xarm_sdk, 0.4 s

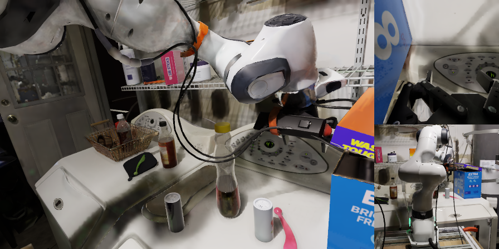R 756 -264 149, 44 6 -90, -10 100 2, 89. Camera 202 -486 412, 58 76 -29, 76 -64 -13
arm.set_servo_cartesian([756.1, -263.5, 149.0, 178.9, 26.4, -174.9])
arm.set_gripper_position(846)

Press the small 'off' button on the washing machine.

arm.set_servo_cartesian([762.7, -263.4, 153.8, 179.9, 25.7, -175.6])
